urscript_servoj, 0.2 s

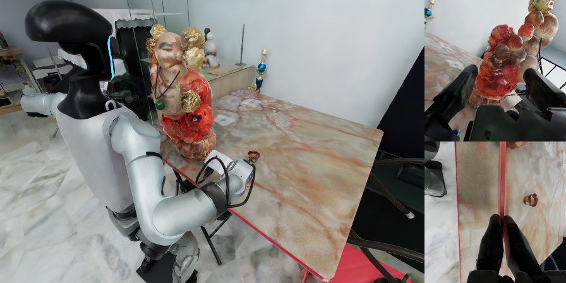R joints 35 -55 -31 -14 -2 -20 57, 196 -281 419, 56 36 -75, 82 -12 56, 5. L joints 34 81 11 -1 -112 0 -67, 245 237 549, 66 -71 23, -69 -46 56, 69. Camera -192 -468 854, 67 46 -58, 57 -82 0
servoj([0.6098, -0.9600, -0.5402, -0.2384, -0.0400, -0.3531, 0.9868]) # right
rq_move(240) # right
servoj([0.5858, 1.4162, 0.1927, -0.0094, -1.9523, -0.0080, -1.1775]) # left
rq_move(30) # left

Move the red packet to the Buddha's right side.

servoj([0.4534, -0.8425, -0.4153, -0.1655, -0.2908, -0.3400, 0.7426]) # right
rq_move(255) # right
servoj([0.6310, 1.4589, 0.4768, -0.1053, -1.9207, -0.0300, -1.0684]) # left
rq_move(26) # left
